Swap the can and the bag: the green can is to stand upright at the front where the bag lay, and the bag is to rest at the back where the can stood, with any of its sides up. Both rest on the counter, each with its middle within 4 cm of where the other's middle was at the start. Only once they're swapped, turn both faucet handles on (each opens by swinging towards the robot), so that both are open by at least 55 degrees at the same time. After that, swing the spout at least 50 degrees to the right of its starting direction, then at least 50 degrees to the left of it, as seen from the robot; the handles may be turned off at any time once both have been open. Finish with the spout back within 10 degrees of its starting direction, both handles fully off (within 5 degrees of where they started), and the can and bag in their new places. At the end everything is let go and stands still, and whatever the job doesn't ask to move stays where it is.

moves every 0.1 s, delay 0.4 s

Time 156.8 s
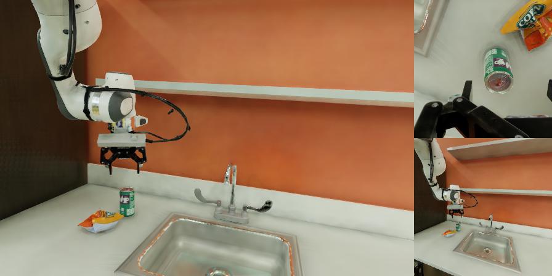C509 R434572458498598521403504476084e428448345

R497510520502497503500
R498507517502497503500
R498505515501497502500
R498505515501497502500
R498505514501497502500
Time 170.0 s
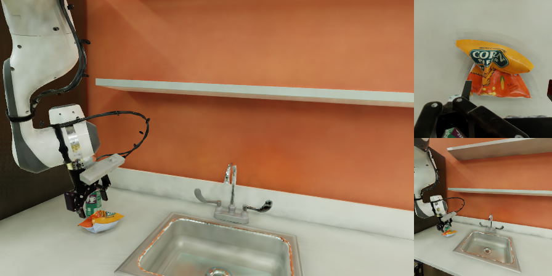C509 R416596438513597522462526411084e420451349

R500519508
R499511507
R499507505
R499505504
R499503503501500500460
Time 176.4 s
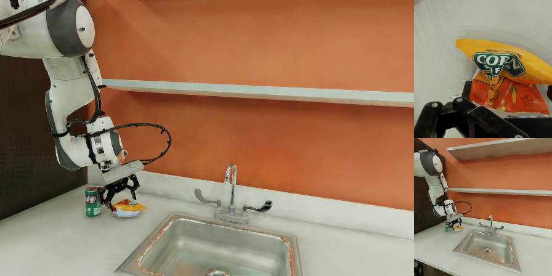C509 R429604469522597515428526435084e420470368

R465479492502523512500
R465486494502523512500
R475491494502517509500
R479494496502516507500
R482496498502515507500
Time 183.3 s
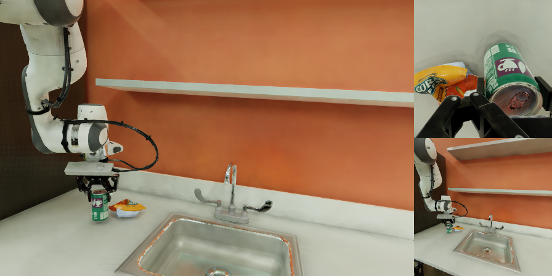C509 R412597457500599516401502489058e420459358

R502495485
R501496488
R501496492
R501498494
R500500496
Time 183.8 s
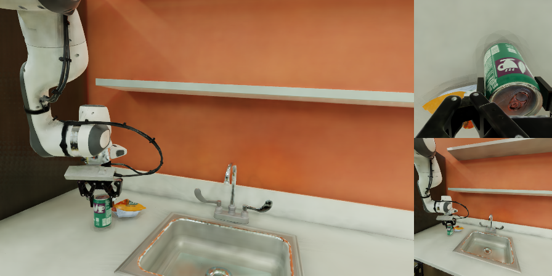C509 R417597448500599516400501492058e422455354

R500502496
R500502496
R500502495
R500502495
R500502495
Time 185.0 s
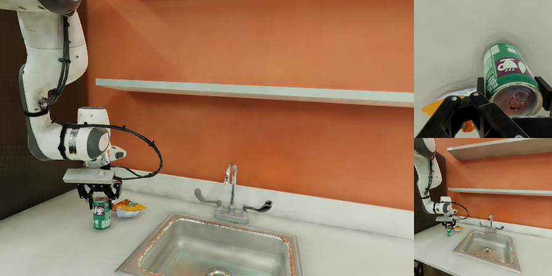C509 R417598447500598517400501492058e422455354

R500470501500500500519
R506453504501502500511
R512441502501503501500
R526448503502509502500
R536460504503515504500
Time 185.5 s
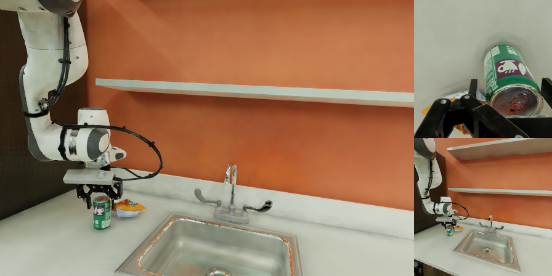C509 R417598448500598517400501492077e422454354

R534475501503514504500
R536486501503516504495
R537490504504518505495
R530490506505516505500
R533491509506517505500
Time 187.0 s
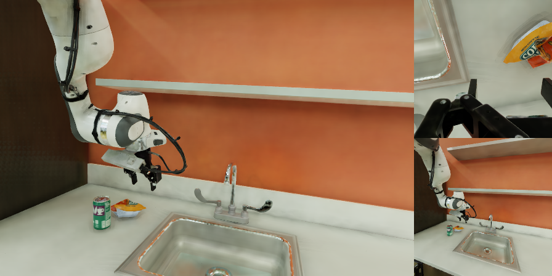C509 R452582459504594533408490539073e430451350

R533495515506516505500
R536497516507517504493
R539498518507518505493
R533499516506516504500
R536501517507517505500
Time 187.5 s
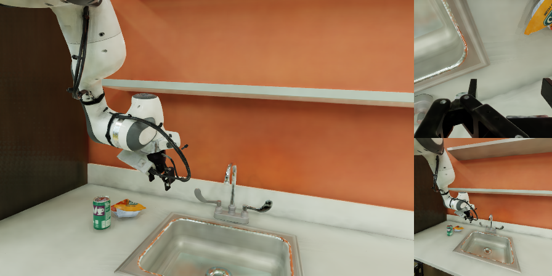C509 R466581464508592539419483556073e434454352

R539502518507518505500
R534501516507516505500
R533502516506515504500
R530501515506514504500
R527501515506513504500
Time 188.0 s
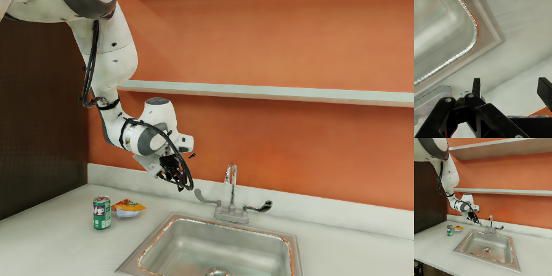C509 R479582468513589543432476570066e437459356

R524500513505511503500
R519499511504509503500
R516498509504508503494
R513497508504507502494
R512497507503506502500
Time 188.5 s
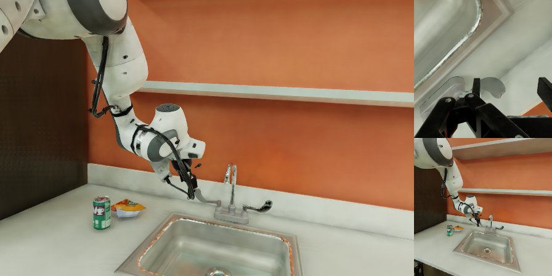C509 R490584472518587546446469578066e440464360

R512497506503506502500
R511497506503506502500
R511497506503506502500
R509496505502504502500
R506496505502503502500
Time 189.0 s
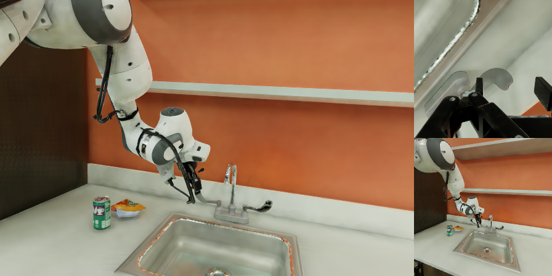C509 R495585474520586547453466581060e441467362

R504495504502502502500
R502495503502502502500
R502495502
R501494502
R501495501
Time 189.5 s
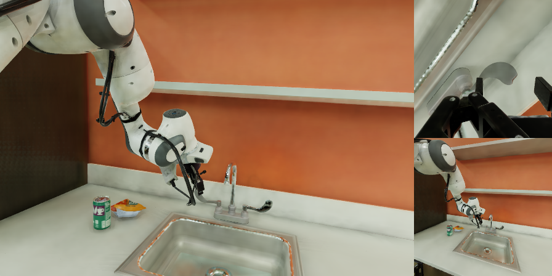C509 R498586475521585548456465583060e442469363

R500496501
R499497500
R498498499
R498498499
R498499498
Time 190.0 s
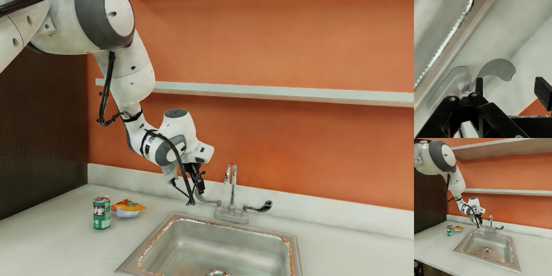C509 R499585476522585548459463583060e442469364

R499498498
R499498498
R500498498
R499499498
R499500498
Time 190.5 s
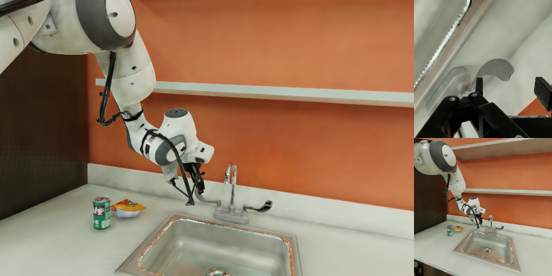C509 R499585476521585549459462583060e443469363

R499500497
R499501497
R499501497
R499501498
hold
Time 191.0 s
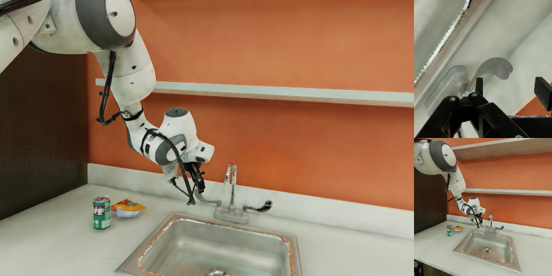C509 R499585476521585549458462583060e443469363

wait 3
R501511503
R503523505
R506533504
R510540503500499499500
R515533491499496496500
R519524480499493493500
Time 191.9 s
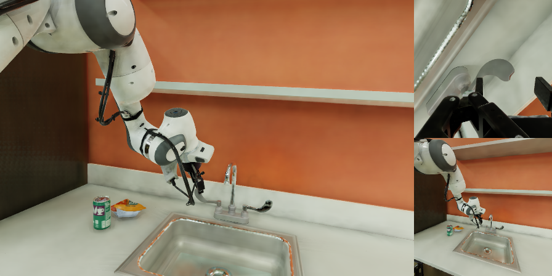C509 R499585476521585549458463583060e443469363

R517514483500494494500
R521509474498493492500
R524506467497491491500
R520503471497491492500
R524501469496490491500
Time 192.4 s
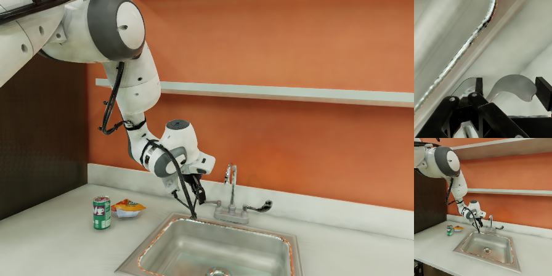C509 R500594472520585548455465582060e447472364

R529499469495488490500
R525498476496490491500
R525499480496490491500
R525499484496490492500
R515489488495487490500
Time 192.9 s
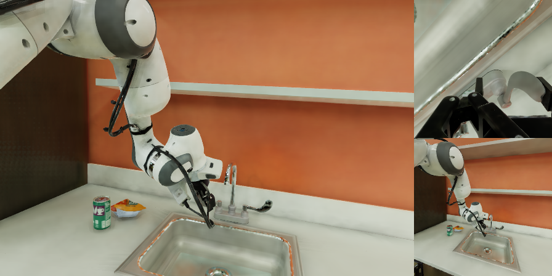C509 R508596462523585547444472578060e453471360

R508479489494484489500
R502469489492481488500
R499462488491479487500
R508468483490478487500
R517476479489478487500
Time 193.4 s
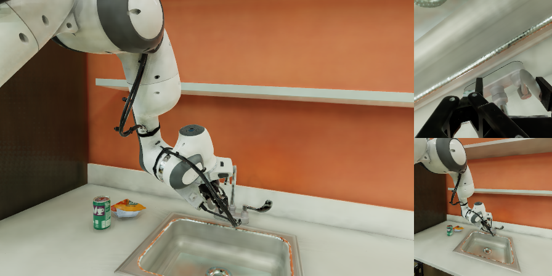C509 R516595455526585546431483571060e457468356

R527489476489478487500
R535498476489478487500
R538503479489478487500
R538505484489478487500
R538505493490478487500
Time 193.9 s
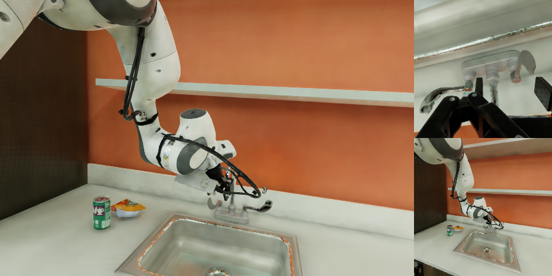C509 R518583452527585545414500551060e455461350

R540504501490478487500
R542506510491477487500
R544508516491477487500
R544511523491478487500
R544512527491478487500
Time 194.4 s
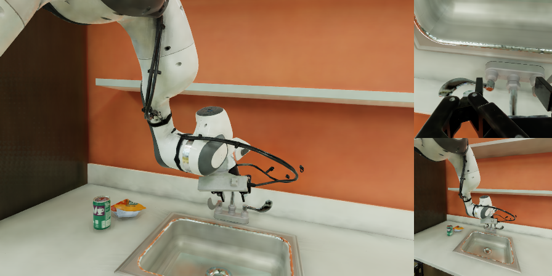C509 R531582443530586542405521525060e461460345

R543512532491478487500
R543512534491478487500
R544512534491478487500
R545513533491478487500
R545515532491479487500
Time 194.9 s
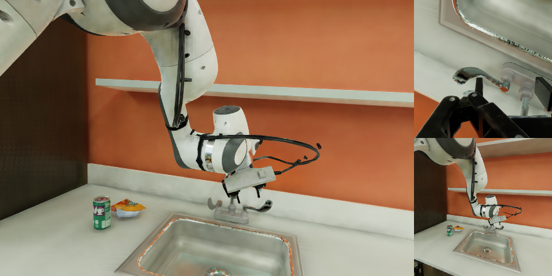C509 R544581445532586540407536495060e468465344

R545518532492480487500
R538529527494486490500
R531539523497492494500
R524544518499496496500
R519544515499498497500
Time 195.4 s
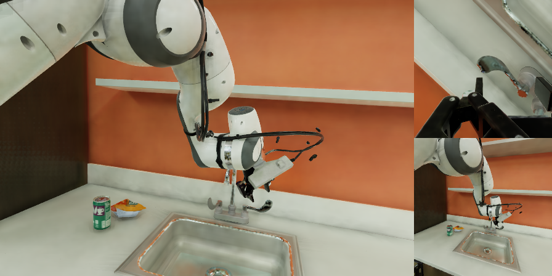C509 R555582454533586539419547465060e475475346

R506535502500501498500
R494525491501503498500
R481516482502505499500
R472512474502506500500
R470511473500506501500
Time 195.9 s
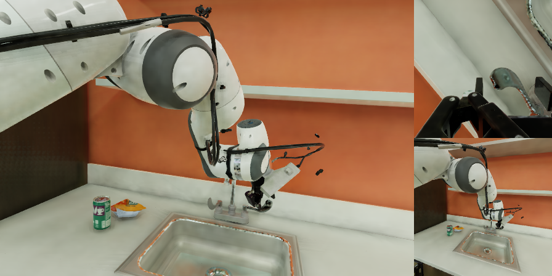C509 R562592459533586539425549456060e480487349

R465508475500506502500
R465506479500506502500
R467505483500505502500
R470504485500505502500
R477504488500504501500
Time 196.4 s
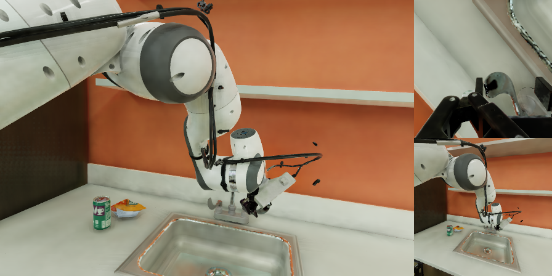C509 R557596454534584542423550461060e479485350

R481504490501504501500
R485504492501504501500
R486504494501504501500
R487504494500504501500
R488504495500503501500
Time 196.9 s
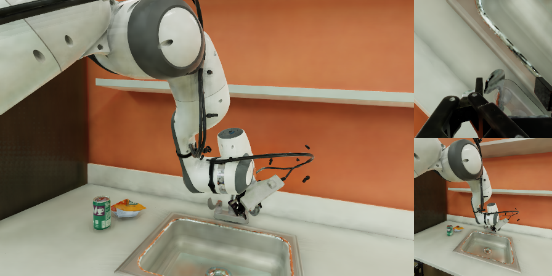C509 R548596451533585541420548464060e474478350

R488504495500503501500
R491504495501503500500
R494504496500503500500
R496504496
R497504496
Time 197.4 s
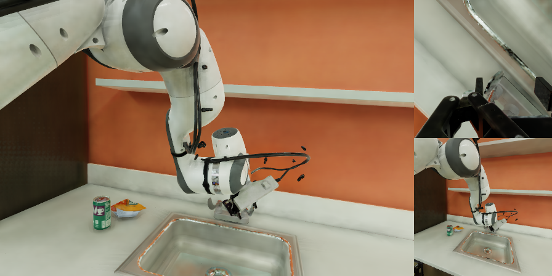C509 R543596450532585541419547466060e472476350

R498504496
R498504497
R498504497
R498503498
R499503499
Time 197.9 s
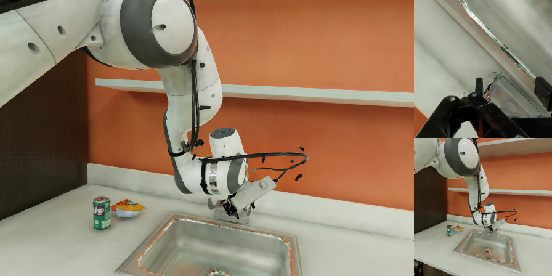C509 R542596449532585542418547467060e472475350

R500502499
hold
hold
hold
hold
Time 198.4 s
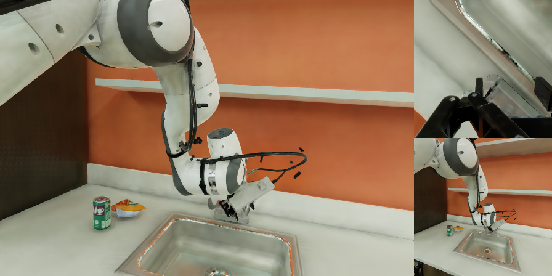C509 R541596449533585540417547469060e470475351

R510497505
R520493510
R534491513500499499500
R546490517499497498500
R553493521498494496500
R553498523498493496500
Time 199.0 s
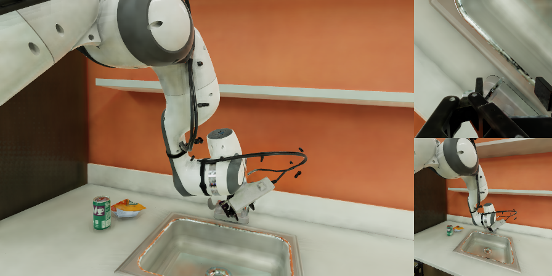C509 R541597448534585540418547469060e471475351

R544502523498494496500
R538503527499494497500
R531503528500494497500
R527503528500494497500
R524502526500495498500
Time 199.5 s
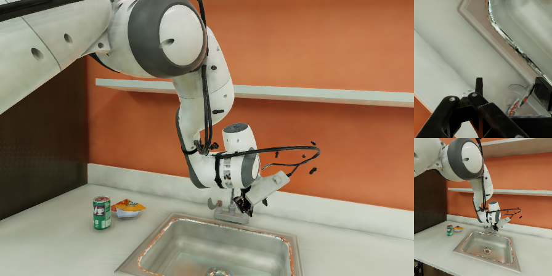C509 R554593450535586538420548465060e476479349

R522502522500496498500
R518501518501497499500
R516501516501497499500
R515502516501497499500
R515502516500497499500
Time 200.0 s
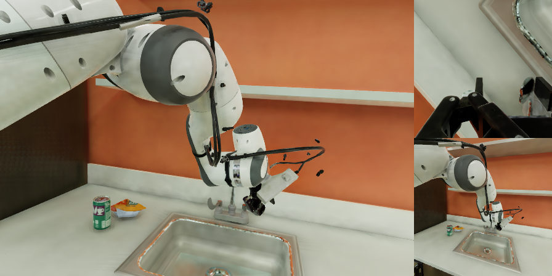C509 R561594456535586538423550460060e479487350

R515502517500496499500
R514502515500497499500
R512501513
R510501511
R508501509
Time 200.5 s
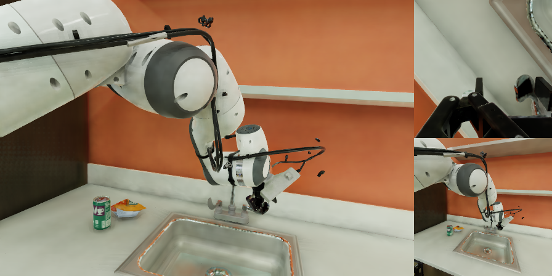C509 R564594459536585538424550458060e480491351

R507501508
R507501507
R507500507
R507498505
R506497504
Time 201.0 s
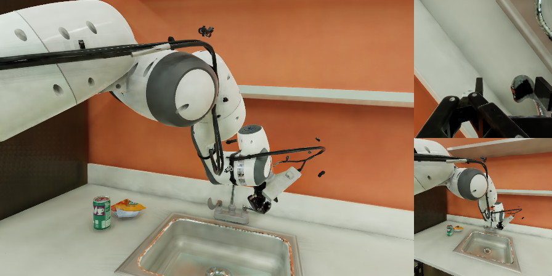C509 R566595461536585538425551457060e481494352

R504497501
R502497500
R500497499
R499498499
R498499500
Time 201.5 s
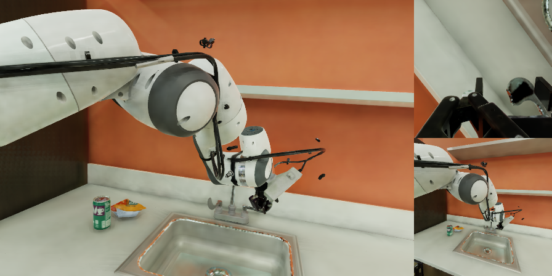C509 R567595462536585539426551456060e481497352

R497499500
R497499500
R497499500
R497499500
R497499499
R498499499
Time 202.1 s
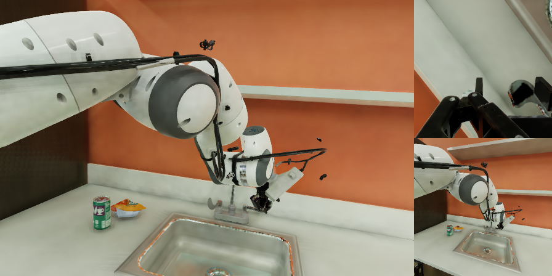C509 R568595462536585539426551456060e482497352

R498499499
R498499499
R498499499
R498499499
R498499499
R498500499
R499500498
R500501498
R501501498
R501501498
R498492487504504503500
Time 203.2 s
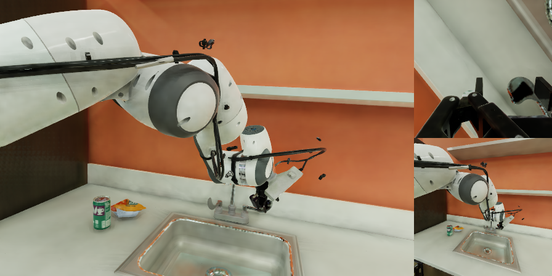C509 R567594463535585539426551456060e481497352

R495483476507509505500
R492465470511514508500
R488451467513518510500
R476444468514520512500
R465442470514521513500
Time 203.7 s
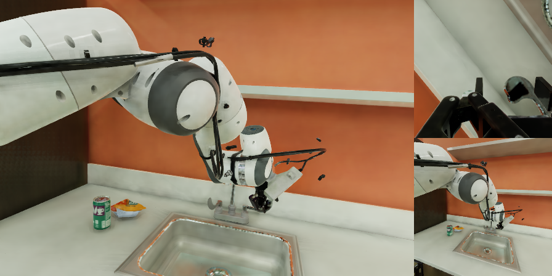C509 R567594462535585540425551458060e481495351

R455445470514521514500
R450448470514520514500
R447451472515520514500
R446453473515521513500
R446461481514520512500
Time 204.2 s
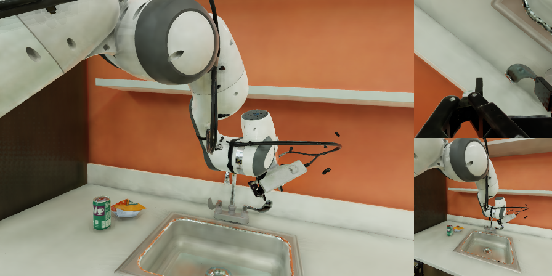C509 R564578453535582546413547484060e479477343

R446467488513518511500
R451474495511515509500
R452481504511515509500
R454485510511515509500
R458488513511514508500
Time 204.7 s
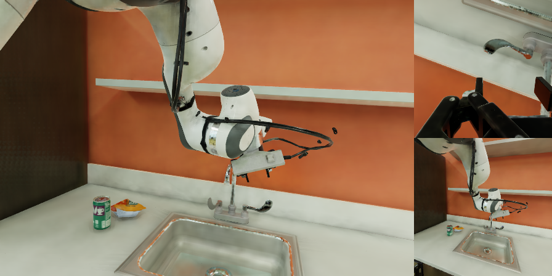C509 R547561445535578551406533514060e467458335

R462495522510513507500
R467501528510512506500
R483511535507508504500
R496519540505504502500
R513525540503502500500
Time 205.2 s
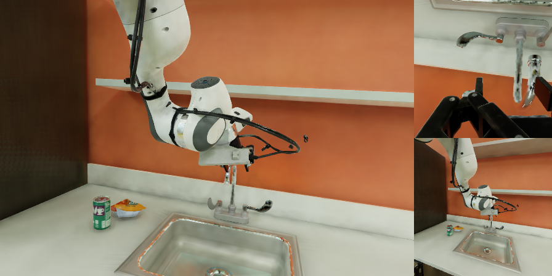C509 R530556446536576555408519533060e456450335

R525527541503500498500
R532521534501497495478
R534514527499494493478
R536506521496488488480
R538501516493484485489
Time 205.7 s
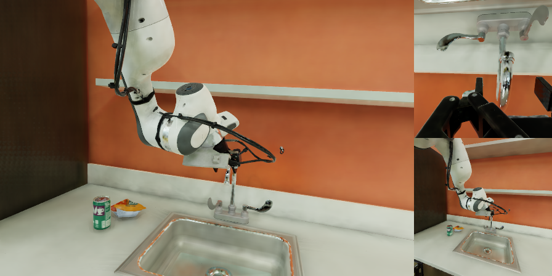C509 R523560452536575555410513541060e451452342

R542501516491482483500
R545502517490481482500
R536503518492485487500
R533505521493486488500
R530507524493487489500
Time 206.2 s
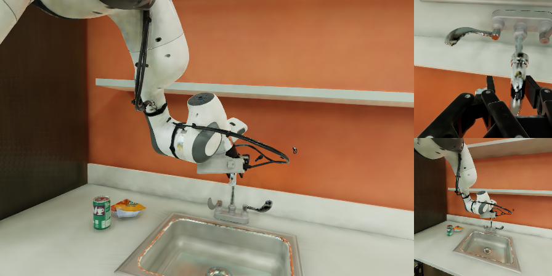C509 R533564455539574555408523533037e457458346

R528507525494488490500
R526508524495489491500
R524507523495490492500
R522507521496491493500
R520507520496492494500
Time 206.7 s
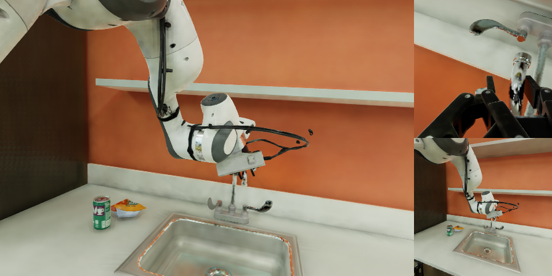C509 R543564457541574554409539515037e461462347

R519506519497492494500
R518506519497493494500
R518506518497493494500
R515506516498494496500
R514506514499496497500
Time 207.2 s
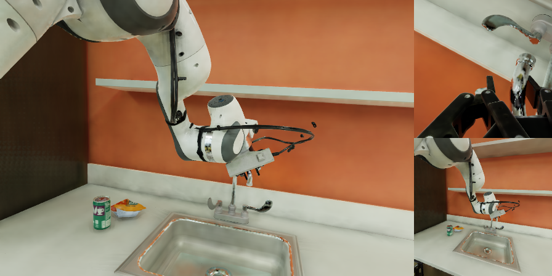C509 R547565460541574553412546504037e464466348

R512505513499497498500
R511505512499497498500
R510505511499497498500
R510504511500498498500
R509503510
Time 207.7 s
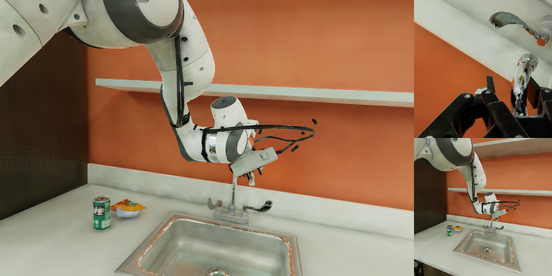C509 R550566462542574553413549499037e466468349

R508500509
R506497506
R503495504
R501495502
R500495500
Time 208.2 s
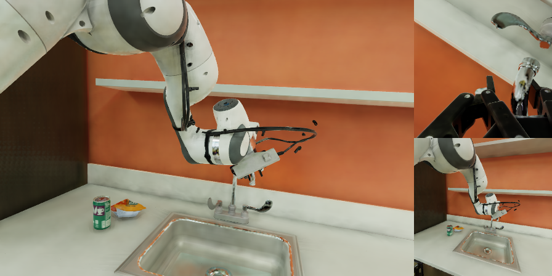C509 R551568464541574553414550497037e467470350

R499495500
R499495500
R499496499
R499496499
R499497499
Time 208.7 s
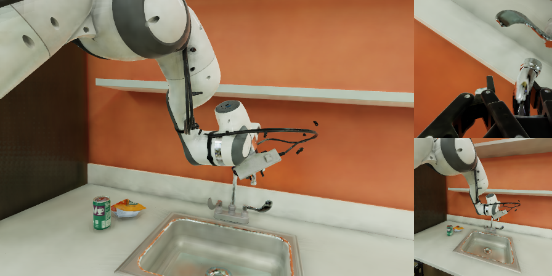C509 R552568465542573554414551497037e469472351

R499497498
R499498498
R491501500499499499500
R483505502499498498500
R476506499500500500500
R470507495501503503500
R463505487504508508500
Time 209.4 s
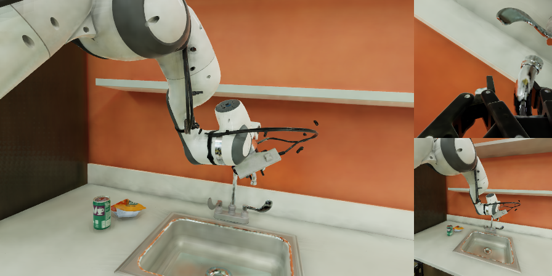C509 R553567465542573554414551497037e468472351

R460501481507512511500
R456499479509516514500
R450498480510517516500
R447499484511518518500
R446499489511517518500
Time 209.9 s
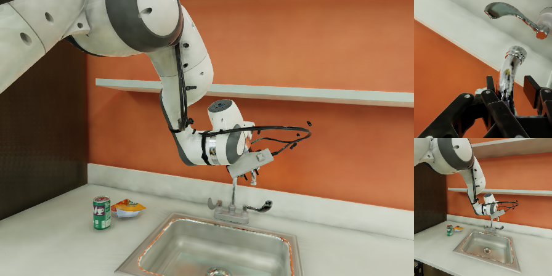C509 R547567466542573554413549502037e465470352

R448500494511517518500
R451500498511517518500
R454501503511518519500
R457502507511518519500
R461503511511517519500
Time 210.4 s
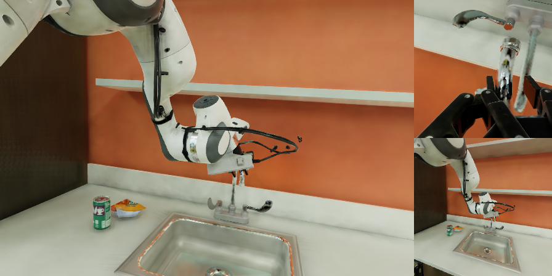C509 R536564462540573556409530527037e458462350

R463505515511517518500
R467506520510517518500
R469508524510517518500
R475508521507512514500
R480510523506511513500
